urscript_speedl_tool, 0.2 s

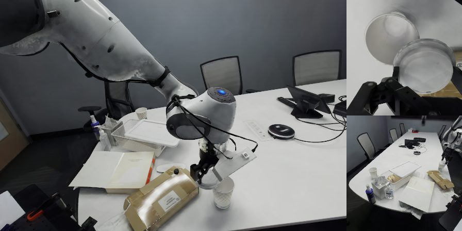R 64 497 440, -9 98 16, -86 0 -51, 74. Camera 653, -6 47 88, 99 12 0

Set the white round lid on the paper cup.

speedl(in_tool([0.036, -0.061, 0.005, 0.00, 0.00, 0.00]), a=5)
rq_move(157)
